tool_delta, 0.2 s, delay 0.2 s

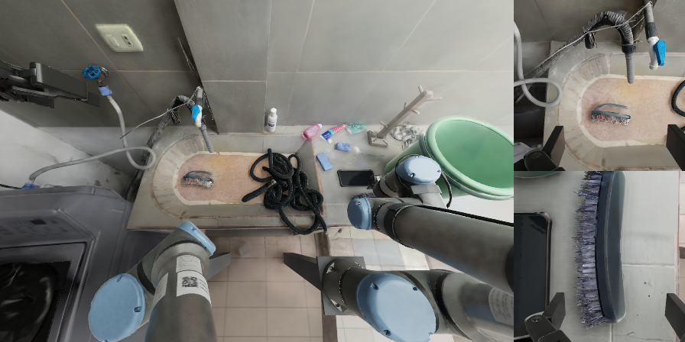R 485 662 170, 26 97 0, 2 0 -100, 87. L -357 233 255, 2 89 46, 100 -3 1, 87. Camera 750, 0 91 41, 100 0 0

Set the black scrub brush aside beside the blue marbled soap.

R519492514500500500500
